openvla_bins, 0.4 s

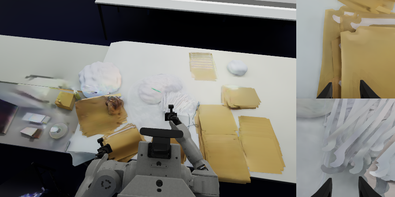R 184 138 1494, -9 -19 98, 100 -3 8, 32. L -346 407 1402, -10 -3 99, 92 -39 8, 32. Camera 1433, 2 -57 -82

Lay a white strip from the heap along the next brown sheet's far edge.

133 95 160 117 154 185 86 109 113 72 145 115 139 92
